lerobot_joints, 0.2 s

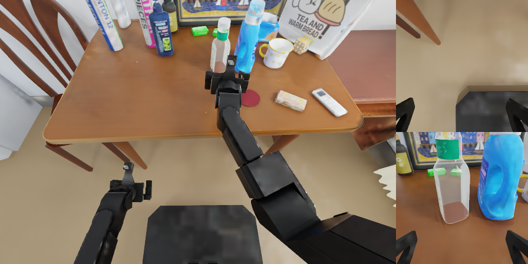R joints -20 -5 23 -77 1 -29 19, 696 -81 91, 98 -9 -18, -9 -100 0, 99. L joints -23 -9 2 93 8 -2 -42, 353 267 -170, 48 1 -88, -2 -100 -2, 99. Torso joints 80. Base. Camera 221 26 487, 49 -1 -87, -1 -100 0
{"right_j1.pos": -20.3, "right_j2.pos": -5.2, "right_j3.pos": 23.2, "right_j4.pos": -77.3, "right_j5.pos": 0.8, "right_j6.pos": -28.7, "right_j7.pos": 19.2, "right_grip.pos": 99, "left_j1.pos": -23.0, "left_j2.pos": -9.4, "left_j3.pos": 1.9, "left_j4.pos": 93.2, "left_j5.pos": 8.0, "left_j6.pos": -2.0, "left_j7.pos": -41.8, "left_grip.pos": 99, "t1.pos": 80.0, "forward.pos": 0.0, "left.pos": 0.0, "turn_left.pos": 0.0}

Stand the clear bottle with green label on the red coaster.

{"right_j1.pos": -20.3, "right_j2.pos": -5.2, "right_j3.pos": 23.2, "right_j4.pos": -77.3, "right_j5.pos": 0.8, "right_j6.pos": -28.7, "right_j7.pos": 19.2, "right_grip.pos": 99, "left_j1.pos": -23.0, "left_j2.pos": -9.4, "left_j3.pos": 1.9, "left_j4.pos": 93.2, "left_j5.pos": 7.9, "left_j6.pos": -2.0, "left_j7.pos": -41.8, "left_grip.pos": 99, "t1.pos": 80.0, "forward.pos": 9.3, "left.pos": 4.0, "turn_left.pos": 0.0}
